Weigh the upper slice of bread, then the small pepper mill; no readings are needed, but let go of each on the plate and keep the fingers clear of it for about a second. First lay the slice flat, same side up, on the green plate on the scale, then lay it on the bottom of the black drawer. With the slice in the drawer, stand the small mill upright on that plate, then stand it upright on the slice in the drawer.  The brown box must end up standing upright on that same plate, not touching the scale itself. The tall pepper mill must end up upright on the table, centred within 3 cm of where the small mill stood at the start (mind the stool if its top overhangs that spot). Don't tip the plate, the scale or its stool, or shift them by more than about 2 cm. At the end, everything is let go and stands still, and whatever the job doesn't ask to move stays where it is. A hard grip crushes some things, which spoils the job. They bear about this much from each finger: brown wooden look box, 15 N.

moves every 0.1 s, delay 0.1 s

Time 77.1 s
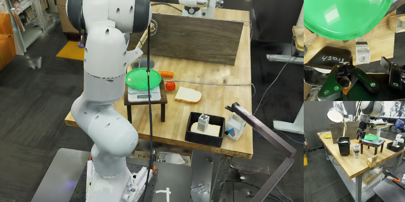C541 R447710535479597512448499415076e469580431

R496501508
R498499508
R499498508
R499497508
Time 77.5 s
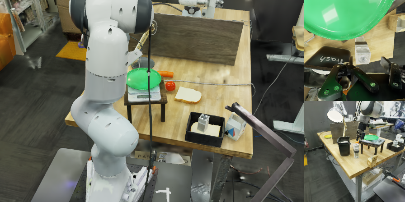C541 R446712535478597511448498415076e470581432

R499497508
R499497507
R499499505
R500500502
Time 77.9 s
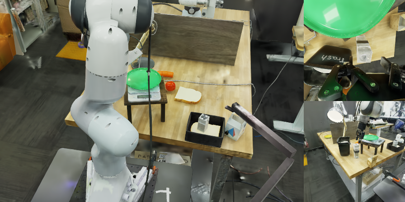C541 R446711536478597513448499415076e470581432

hold
hold
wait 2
R498507501500497500500
R497514502500495500500
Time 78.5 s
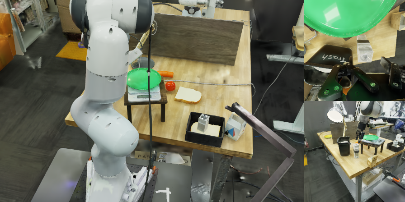C541 R446711537478597513448500415076e471581433

R495522503500495500500
R493526504500497501500
R493526505
R493522505
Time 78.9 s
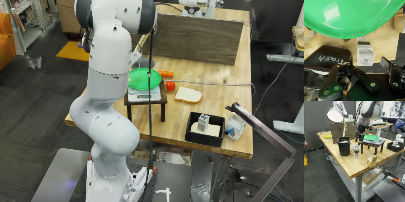C541 R445717537478597513451501413076e473583437

R494517505
R496513505
R497510504
R498509504
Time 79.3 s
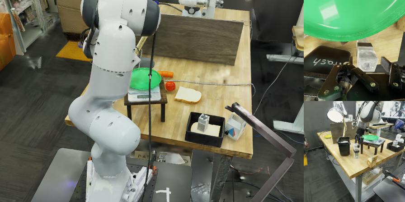C541 R444722538477597512452500413076e475586441

R498509503
R498508503
R498506502
R499503502
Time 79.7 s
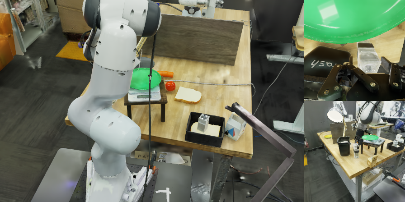C541 R443725538477597513452500413076e476588443

R500501502500500500460
R500499502500500499460
R500499501500500499460
R500499501500500500460
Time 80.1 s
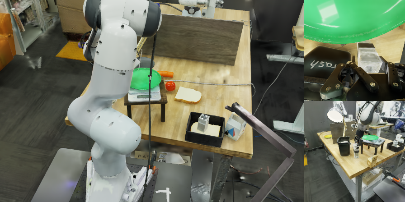C541 R443726539477597513452500413064e476588444

R500500500500500500464
R501500499500500500472
R501500499500500500472
R501500499500500500473
